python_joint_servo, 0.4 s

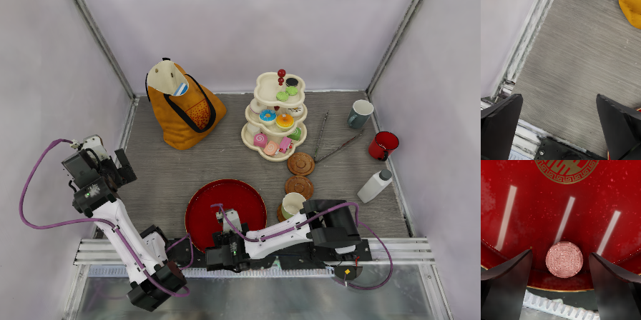R joints 98 108 68 -41 35 77, 14 57 31, 54 20 -82, 32 -95 -2, 64. L joints 39 44 60 -57 10 9, 178 418 248, 69 33 -65, 43 -90 -1, 86. Camera -185 -6 963, 50 4 -86, 1 -100 -4
right.servo_j([1.707, 1.891, 1.191, -0.723, 0.607, 1.349])
right.gripper.move(0.064)
left.servo_j([0.673, 0.762, 1.041, -0.987, 0.173, 0.157])
left.gripper.move(0.086)

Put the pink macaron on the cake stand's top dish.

right.servo_j([1.705, 1.897, 1.161, -0.696, 0.603, 1.334])
right.gripper.move(0.058)
